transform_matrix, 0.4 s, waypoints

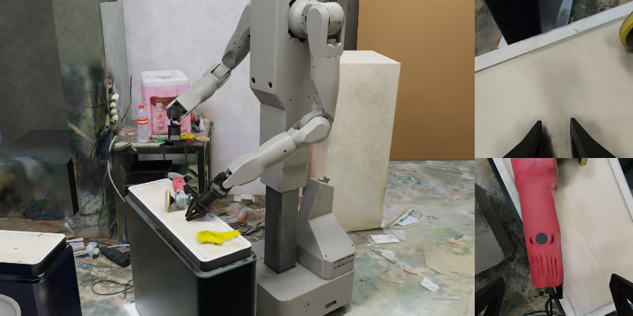R 443 -237 841, 17 32 -93, 91 -42 2, 89. L 531 48 695, 63 -32 -71, -43 -90 2, 24. Base. Camera 1283 1548 1559, -52 -78 -34, -83 55 0
right matrix: 0.385 0.907 0.172 0.443 0.850 -0.421 0.317 -0.237 0.360 0.024 -0.932 0.841; gripper: 0.089
left matrix: 0.643 -0.434 0.631 0.531 -0.291 -0.901 -0.322 0.048 0.708 0.024 -0.706 0.695; gripper: 0.024
base: 0.000 0.000 0.000

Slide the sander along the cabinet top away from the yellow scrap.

right matrix: 0.340 0.933 0.121 0.435 0.881 -0.361 0.306 -0.239 0.329 0.003 -0.944 0.837; gripper: 0.090
left matrix: 0.639 -0.425 0.641 0.534 -0.304 -0.905 -0.297 0.064 0.706 -0.005 -0.708 0.692; gripper: 0.006
